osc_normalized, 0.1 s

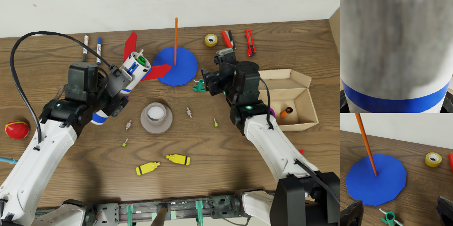R 432 -191 197, 85 27 -46, 30 -95 1, 68. L 370 126 201, 58 -29 -76, -70 -66 -27, 69. Camera 54 -25 835, 34 -2 -94, -7 -100 0

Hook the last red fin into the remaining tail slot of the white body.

[-0.038, -0.033, -0.032, 0.029, 0.051, -0.059, -0.40, 0.090, -0.014, -0.020, -0.006, -0.070, 0.051, 0.42]
